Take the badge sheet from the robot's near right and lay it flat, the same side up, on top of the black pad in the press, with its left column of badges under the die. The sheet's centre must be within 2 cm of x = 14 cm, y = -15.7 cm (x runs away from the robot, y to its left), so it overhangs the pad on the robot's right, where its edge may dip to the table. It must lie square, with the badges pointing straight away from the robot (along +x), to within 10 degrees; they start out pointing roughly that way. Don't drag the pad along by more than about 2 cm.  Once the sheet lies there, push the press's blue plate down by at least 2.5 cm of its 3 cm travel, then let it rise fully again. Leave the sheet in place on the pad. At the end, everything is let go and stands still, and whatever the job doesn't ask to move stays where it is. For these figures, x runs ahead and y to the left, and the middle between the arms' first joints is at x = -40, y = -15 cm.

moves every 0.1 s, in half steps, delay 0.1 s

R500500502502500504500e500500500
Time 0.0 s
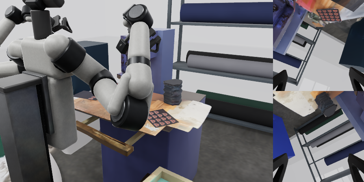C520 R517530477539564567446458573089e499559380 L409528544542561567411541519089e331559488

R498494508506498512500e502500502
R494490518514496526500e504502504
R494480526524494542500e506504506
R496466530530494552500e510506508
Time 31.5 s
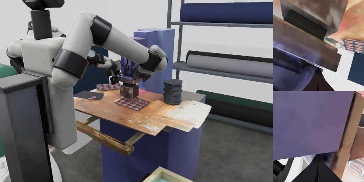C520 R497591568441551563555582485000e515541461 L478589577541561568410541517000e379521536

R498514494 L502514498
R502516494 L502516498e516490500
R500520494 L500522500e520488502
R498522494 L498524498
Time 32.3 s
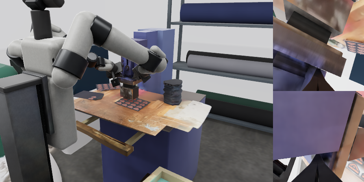C520 R496593568442552563556581485000e515542461 L480591577542559569411542518000e383520536

R500528492 L496532494e516500502
R498526492 L496528494e514498502
R498520494 L494524494
R498514494 L494518496
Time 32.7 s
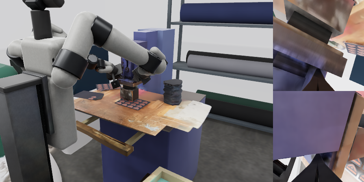C520 R496595568442552563556581485000e514543461 L480594577542559569411542519000e385520536

R500514494 L494516496
R500514494 L494516496
R500514494 L494516496
R500514494 L494516496
R500512494 L494514496
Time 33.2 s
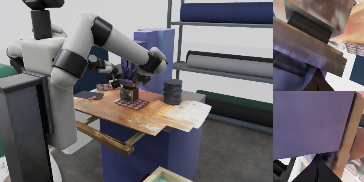C520 R496595568442551563556582485000e514543461 L480594577543559569411542519000e385520536

R500512494 L494514496
R500512494 L494514496
R498512494 L494514496
R498512496 L494514496
R498512496 L494514496
R500512494 L494514496
R502512494 L494514496
R500512494 L494514498
R500490494 L494492496
R500468494 L494470496
R500450496 L496452496
R502436498 L502438500
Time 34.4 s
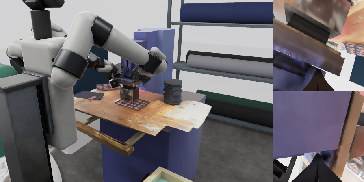C520 R496594568442551563554582483000e515542460 L479592576542561567411541518000e384518536

R510436488 L494436494
R518440478 L482438486
R536454460502500498514 L466446474502500498514
R546454450502500498510 L458450468502500496507
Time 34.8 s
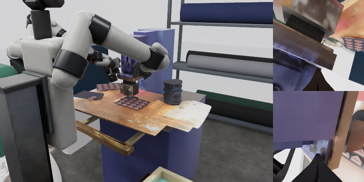C520 R498587564442553562555582482001e517538457 L476584573541562567410540518001e378513534

R538458464504500498508 L468458480504500496506
R532448472506500500530 L466456486506498496515
R524440472508498502530 L464454480506498498517e398596481
R522438474508498500518e512480468 L464460478502498496510
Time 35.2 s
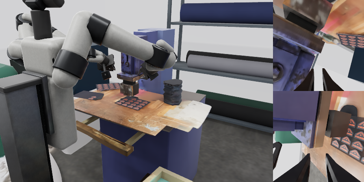C520 R506585554443554561556581480030e521535449 L468577567542561567410540519016e367515531

R520450488506500498500e508488480 L472484494
R508448500506500502500 L476486496500496498519
R500456498 L482476490502500498519
R500452500 L480472494504498496511
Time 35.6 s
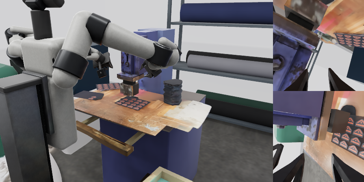C520 R510580550443554562556581481040e522533445 L464575563542562566410541518033e355529527

R502452502 L480480496
R502450502506498498500 L484480496
R500448504508498498500 L486482498
R500448506508498498500 L488480500
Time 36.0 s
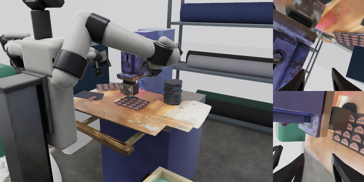C520 R510578549442554561555581480040e522532444 L460573561542562566411541518038e350535523

R502450506506498500500 L488480500
R500450506506498500500 L488480500
R500454508506500500500 L492484502
R500460508506500498500 L496486502
